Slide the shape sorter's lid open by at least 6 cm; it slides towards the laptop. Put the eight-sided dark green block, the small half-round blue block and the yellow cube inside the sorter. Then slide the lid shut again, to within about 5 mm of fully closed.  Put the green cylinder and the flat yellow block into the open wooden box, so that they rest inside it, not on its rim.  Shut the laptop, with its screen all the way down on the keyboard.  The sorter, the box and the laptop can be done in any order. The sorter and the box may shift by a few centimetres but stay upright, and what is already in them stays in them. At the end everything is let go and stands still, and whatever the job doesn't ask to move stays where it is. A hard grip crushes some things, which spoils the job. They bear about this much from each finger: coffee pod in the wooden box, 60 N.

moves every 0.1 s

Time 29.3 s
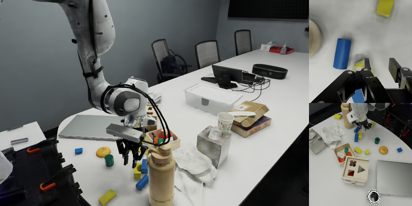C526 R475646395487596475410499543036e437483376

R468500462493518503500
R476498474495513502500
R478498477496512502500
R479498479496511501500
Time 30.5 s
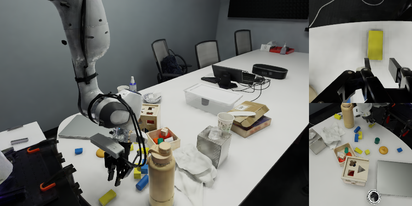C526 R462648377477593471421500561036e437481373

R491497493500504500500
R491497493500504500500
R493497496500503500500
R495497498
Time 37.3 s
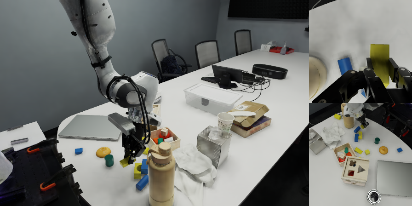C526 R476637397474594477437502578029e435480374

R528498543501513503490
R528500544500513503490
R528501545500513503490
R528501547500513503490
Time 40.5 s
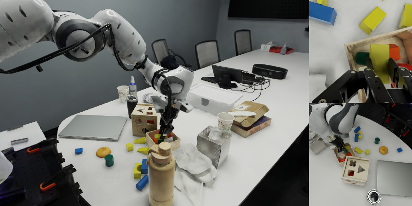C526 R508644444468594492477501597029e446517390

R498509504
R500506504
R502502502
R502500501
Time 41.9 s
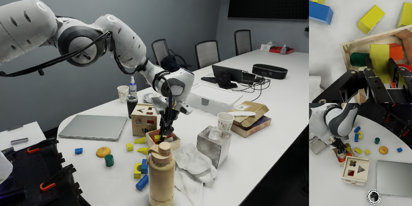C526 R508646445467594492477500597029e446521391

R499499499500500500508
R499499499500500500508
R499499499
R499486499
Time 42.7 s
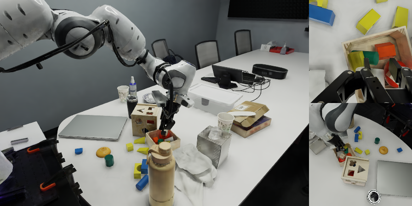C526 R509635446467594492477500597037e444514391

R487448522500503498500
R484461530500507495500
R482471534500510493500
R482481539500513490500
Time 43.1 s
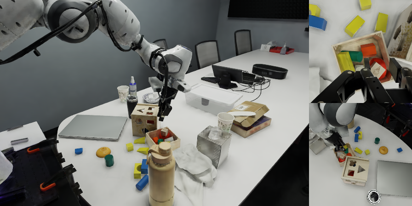C526 R506623455470595495481499598037e441505393

R484487542500515488500
R485491544500516487500
R486494544500516487500
R488497543500516486500
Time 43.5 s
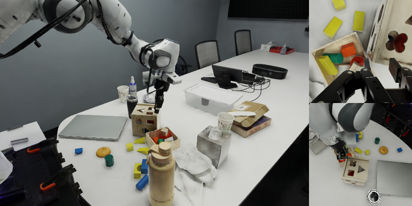C526 R501620469480598499494500600037e436500397

R489499543499516486500
R493500529499512489500
R494501527499511490500
R497501524499510490500
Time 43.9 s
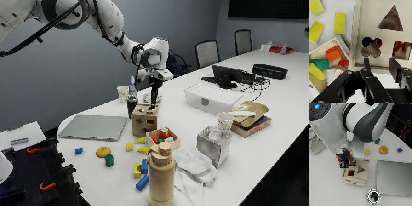C526 R497620480489599500505500600037e431500402

R498501523499510490500
R499501518499507492500
R499503516499505493500
R501504515499504494500
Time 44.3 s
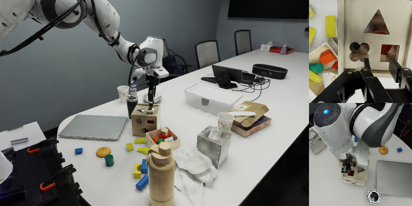C526 R495620485493600501511500599037e428500405

R503504514499504494500
R503505515499503494500
R504505516499503494500
R505505516499503495500
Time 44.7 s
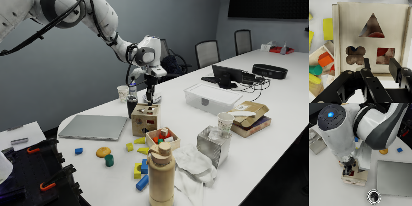C526 R494619487495600500513501599037e427500406

R506506517500503495500
R507506517500503495500
R507507514499502495500
R508506511499502495500
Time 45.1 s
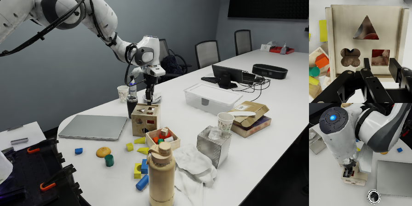C526 R493620489496600500514500599037e426501407

R508506509499502495500
R508505508499502496500
R508505508500501496500
R508505508500501496500
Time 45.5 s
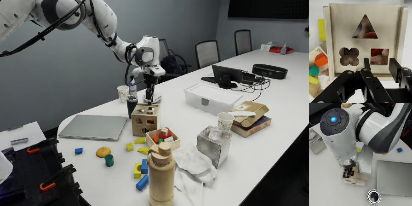C526 R494620490498600500514501599037e426501408

R506505507500501497500
R504505506
R502503504
R501501502
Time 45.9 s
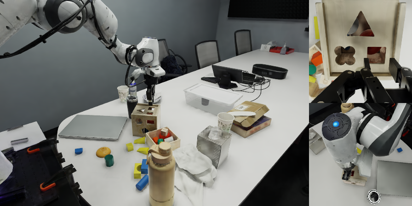C526 R495621491500600500515500599037e426503409

hold
R500498499
R499498499
R499499499
R499499498
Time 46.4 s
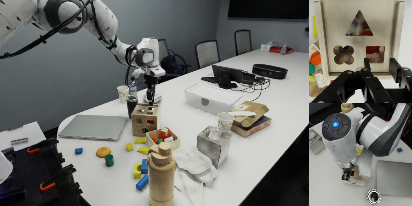C526 R495621492500600500515500599037e426504409

R499499498
R499499498
R499499499
R499499499
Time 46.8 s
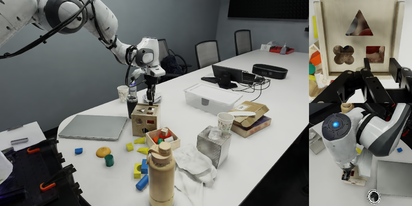C526 R495621492500600500515500599037e426504409

R499499499
R499499499
R497501499500499500463
R496504499500499500463
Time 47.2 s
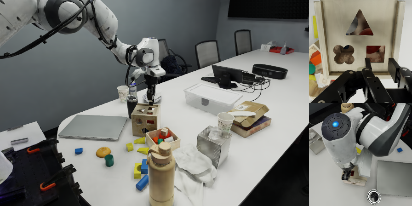C526 R495621492500600500515500599029e426504409

R496508499500499500466
R496513499500499500477
R497518500500499500487
R498523500
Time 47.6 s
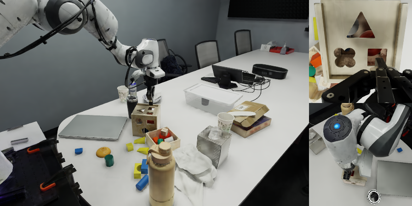C526 R494624491500600499515501599000e426505409

R499526501
R500527502
R498521503
R495515505
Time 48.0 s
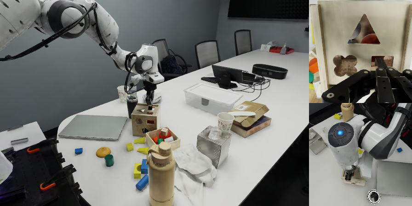C526 R493630490499600499515501599000e427507410

R486508507
R478504508
R471503508
R466502506
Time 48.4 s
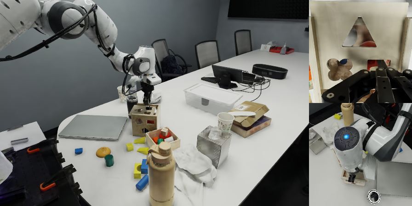C526 R489632493499600500514500599000e425507411

R468499503
R472497500
R482488497
R491481495
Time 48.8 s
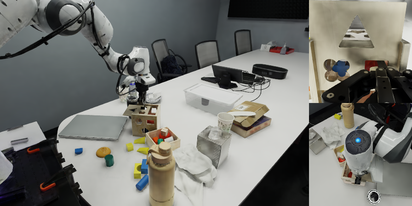C526 R482632495499600500514500599000e423505412

R501476491
R508474487
R518480478
R526486471
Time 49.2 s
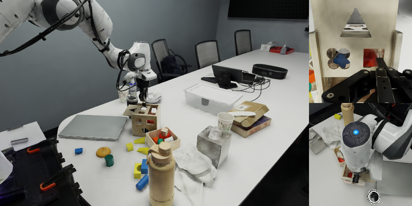C526 R486626494501600502515498599000e423501410

R530496467
R530503466498498501500
R522512473498498501500
R514519481498498501500
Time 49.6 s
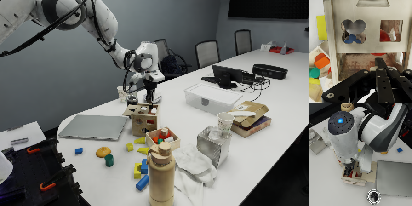C526 R495626486501600501517498599000e427501407

R501522491498498501500
R492523498498497501500
R483517504
R477510507
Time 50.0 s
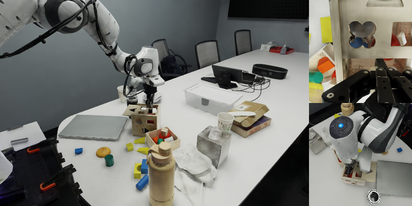C526 R493631484499600500516501599000e427503407

R472505508
R470503506
R471500503
R478497500
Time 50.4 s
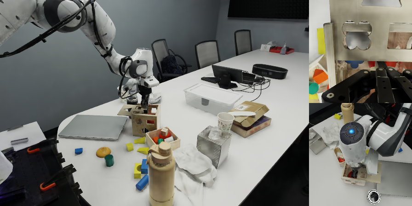C526 R486633487499600500513500599000e425503409

R482496498
R484495497
R485496497
R484496497
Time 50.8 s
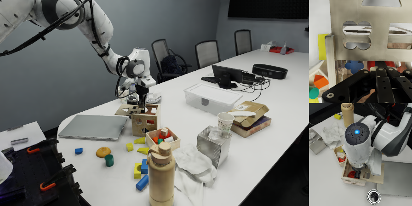C526 R483633487499600500513500599000e424501410

R484496497
R484496497
R485496497
R488496497
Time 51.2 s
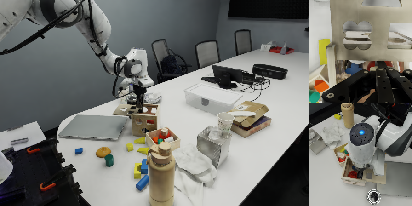C526 R479633488499600500513500599000e422500410

R492496496
R494496496
R496497496
R496497496
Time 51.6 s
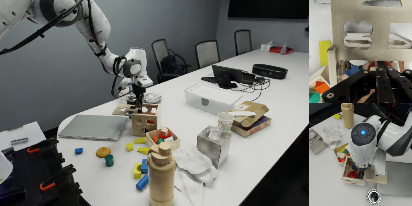C526 R479633488499600500513500599000e422499410

R496497496
R496497497
R497497497
R499498498
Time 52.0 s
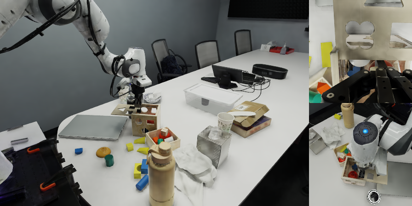C526 R477632487499600500514500599000e421498410

hold
hold
R502501500
R502501501
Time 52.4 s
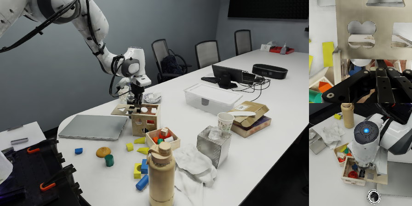C526 R477632486500600499514501599000e421497410

R502501501
R501501502
R501501502
R501501502
R501501502
R502490501501500500540
R503479501501500500540
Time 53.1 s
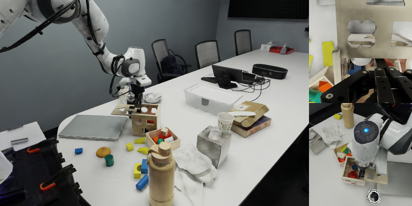C526 R478631487500600500514500599008e421496409

R502472498501500500540
R501469494500500501540
R496471482499498501533
R492475472498496502523
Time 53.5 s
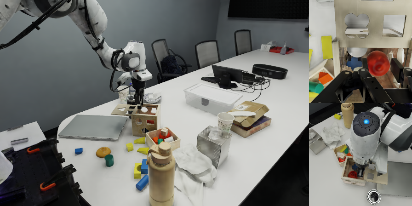C526 R480624487502600501514498599047e420492407

R487481460498492502513
R485485452498488502500
R484490447499484502500
R484493446500482501500
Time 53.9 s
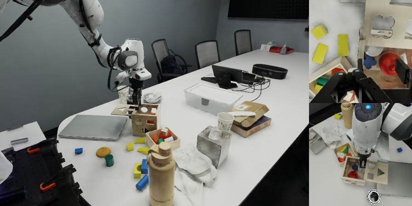C526 R477621476501600500506500600056e418484402

R483496447500480501500
R482498448500479501500
R481501450501479501500
R482503452501479501500
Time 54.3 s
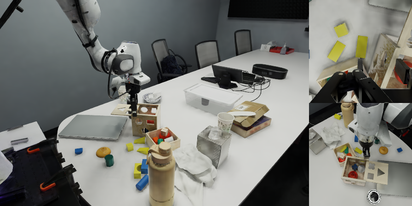C526 R474623462500600499489501599056e419478396

R483509455501479501500
R484513457501479500500
R486520463501479500500
R487525467501480500500
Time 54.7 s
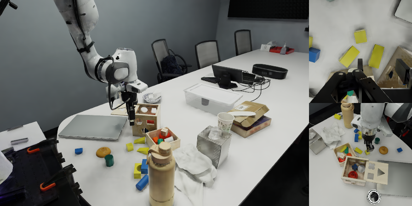C526 R471628449500600499471501596056e420476392

R490528475501483501500
R493529484501486501500
R496529491501488501500
R499522497501491500500
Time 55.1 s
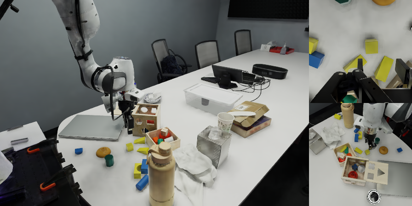C526 R468635443500600499461501592056e423479392

R500520500501494500500
R502517501501495500500
R503516501501496500500
R505515501501496500500
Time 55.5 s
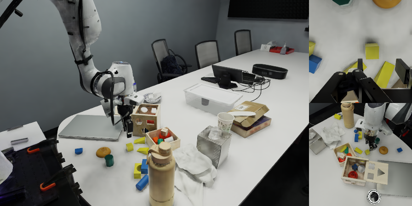C526 R467640442500600499459500591056e424481393

R506515501501496500500
R507515501501497500500
R507515502501497500500
R508514502501497500500
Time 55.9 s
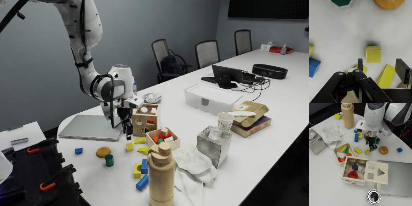C526 R466642442499600500459500591056e426483394

R508511503500497500500
R508508503500497500500
R508506503500496499500
R507505503501496499500
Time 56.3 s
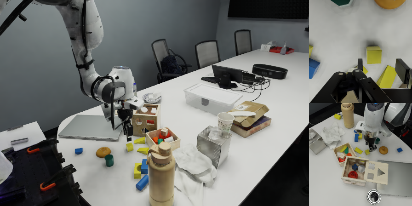C526 R467644442499600500459500591056e426484395

R507505503501497499500
R506505503500497500500
R505504502
R504503502
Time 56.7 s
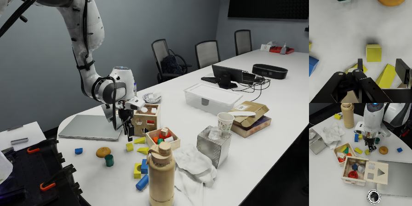C526 R468645442500600500457500590056e427485395

R503502501
hold
hold
R497499500
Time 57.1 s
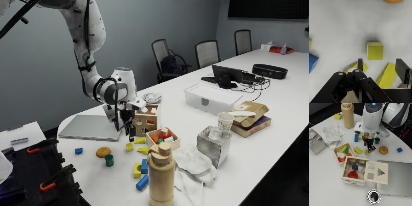C526 R469645443500600500456500590056e427486395

R497498500
R497498500
R498498499
R499498499
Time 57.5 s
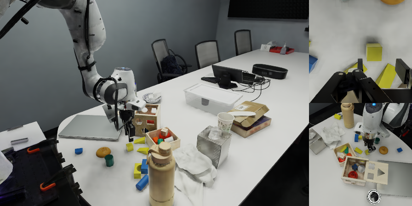C526 R469645443500600500456500590056e428486395

R499498499
R500498499
R500498499
R499509499500499500500
R499517499
R499524499500498500500
R500523500
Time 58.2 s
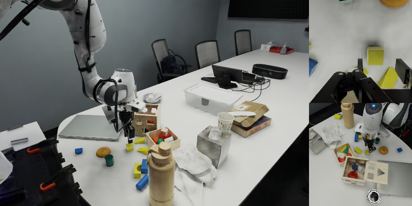C526 R467648442498600499456500590056e428487395

R503524502
R504522503
R505521504502499498500
R505520503502499497500
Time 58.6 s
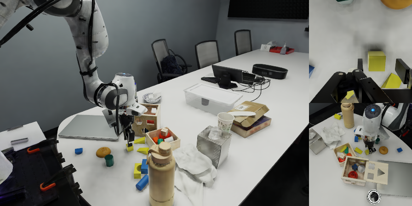C526 R467652442498600498455500590056e430491397

R506519503502499497500
R506518502502499497500
R506517502502499497500
R506516502502499497500
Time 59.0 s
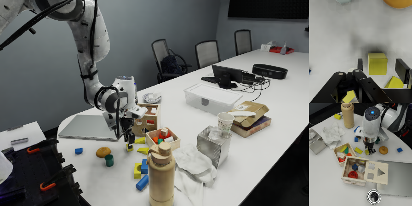C526 R467655442498600499455500590056e431494398

R505513502501499497500
R505511502
R505508502501499497500
R505507502501499497500
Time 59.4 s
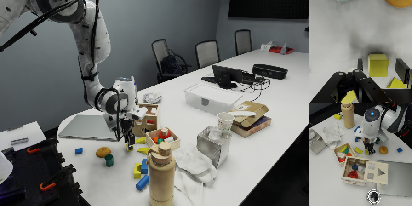C526 R467657442498600499455500590056e431495398

R505506502501499497500
R505506502501499497500
R504506501
R502505501
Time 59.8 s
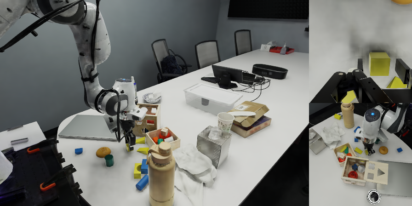C526 R468658442500600500455500589056e431496399

R501503501
hold
hold
hold
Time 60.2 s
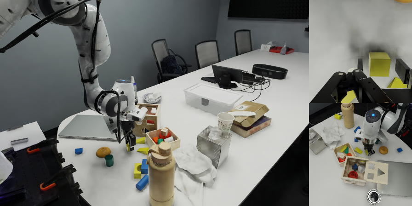C526 R468659442500600500454500589056e431497400

hold
hold
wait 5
R499499500500500501460
R499499500500500501460
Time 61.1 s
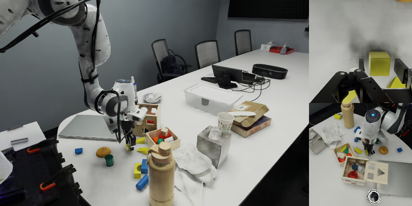C526 R469659442501600500454500589047e431497400

R499499500500500501460
R499498500500500501460
R499498500500500501469
R499498499500500501471
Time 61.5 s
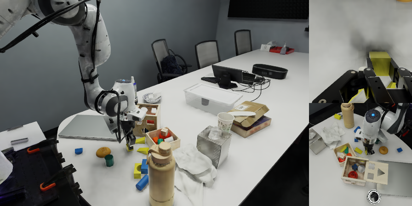C526 R469659442500600500454500589029e431496400

R499487499500500501471
R499475499500500501471
R500455501
R499439501
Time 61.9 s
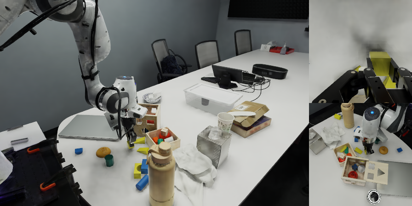C526 R470653444500600501455500589029e430493398

R500433504499495500490
R500433506498490500490
R502441508497483499490
R503449510496478499490
